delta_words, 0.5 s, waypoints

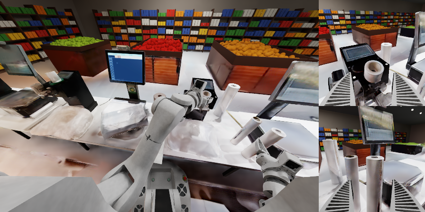R 604 507 249, 67 21 72, 73 0 -68, 94. L 268 344 485, 60 37 71, 76 0 -65, 96. Base. Camera 775, 0 66 75, 100 -1 0

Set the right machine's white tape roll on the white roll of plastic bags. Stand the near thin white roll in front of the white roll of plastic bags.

R right 4 down 2 away 2 tipaway 0 open 2 L right 3 down 10 tipnear 1 tipleft 1 close 1
